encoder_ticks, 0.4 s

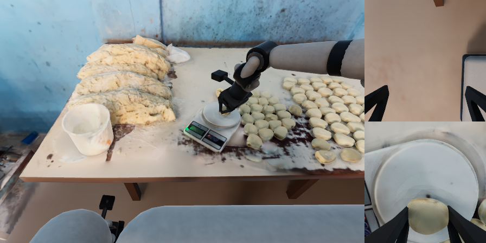R joints -72 29 -77 -74 77 51 -4, 560 -106 69, 24 20 -95, 63 -77 -1, 42. L joints 53 28 16 -129 2 54 -4, 238 339 -227, 32 22 -92, -2 -97 -24, 89. Torso joints 704. Base. Camera 62 60 515, 70 -1 -72, -1 -100 0
1227,2379,1176,1206,2930,2632,2001,42,2646,2370,2234,575,2074,2662,2008,89,704,0,0,2048

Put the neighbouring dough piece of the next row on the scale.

1228,2364,1181,1215,2927,2637,2002,40,2646,2370,2234,575,2074,2662,2008,89,704,0,0,2049
